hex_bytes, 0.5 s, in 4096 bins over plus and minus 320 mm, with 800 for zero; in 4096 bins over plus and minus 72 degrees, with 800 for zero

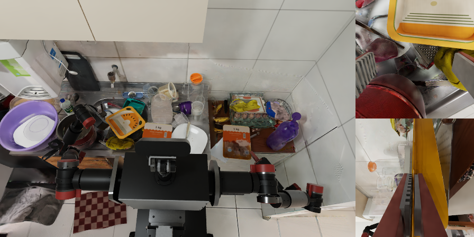R 480 1253 435, -50 2 87, 1 100 -1, 2. L -434 1071 566, 2 96 29, 71 19 -67, 70. Camera 1321, 1 88 48, 100 -1 0

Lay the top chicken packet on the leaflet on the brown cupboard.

7FB894804800800800FFF800800800800800800000
